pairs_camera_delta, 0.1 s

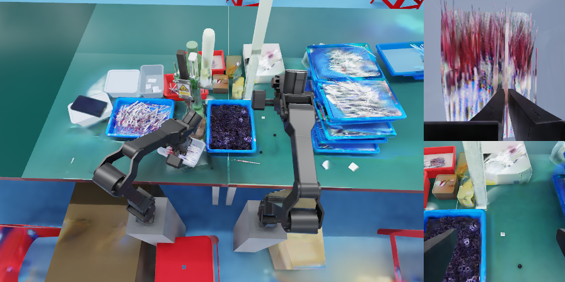R 222 -153 819, 3 -37 93, 100 3 -2, 86. L -118 30 990, -5 24 97, 37 -90 24, 2. Camera 941, 0 -47 -88

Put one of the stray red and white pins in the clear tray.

R: position x=+0 y=+0 z=+0 rotation rx=+0.1 ry=+0.0 rz=+0.0 grip=+1 | L: position x=+0 y=+0 z=+0 rotation rx=-0.1 ry=-0.1 rz=+0.0 grip=-2
